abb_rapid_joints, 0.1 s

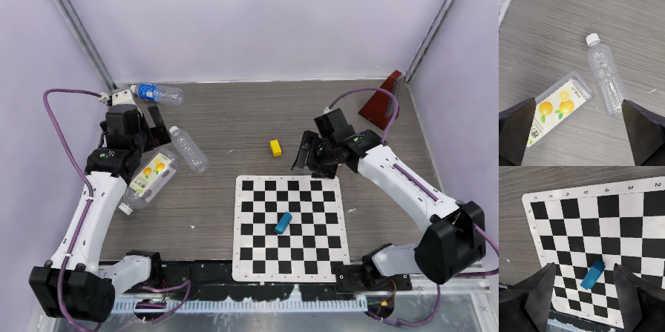R joints 28 78 64 -46 -4 42, 264 -124 157, 42 31 -85, -14 -91 -40, 59. L joints -6 63 61 -32 -16 -17, 331 306 242, 82 18 -54, 28 -95 11, 89. Camera -178 5 949, 50 3 -87, 0 -100 -3
T_ROB_R: MoveAbsJ [27.5,77.7,64.2,-45.6,-4.2,42.4], vmax, fine, tool0;
T_ROB_R: g_MoveTo 59.0;
T_ROB_L: MoveAbsJ [-6.1,63.0,61.0,-31.6,-15.6,-16.9], vmax, fine, tool0;
T_ROB_L: g_MoveTo 89.0;

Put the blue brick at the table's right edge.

T_ROB_R: MoveAbsJ [38.9,85.1,65.9,-58.1,2.0,67.8], vmax, fine, tool0;
T_ROB_R: g_MoveTo 57.7;
